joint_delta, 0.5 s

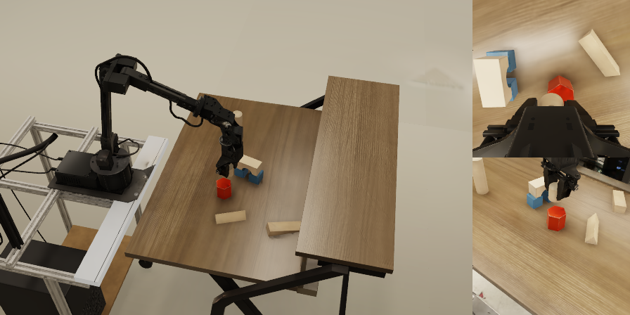R joints 6 10 16 2 65 22, 308 29 86, 0 0 -100, -29 -96 -1, 28. Camera 548 -877 1057, -17 69 -70, 97 23 0

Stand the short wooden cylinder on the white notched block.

R572570363502570567489
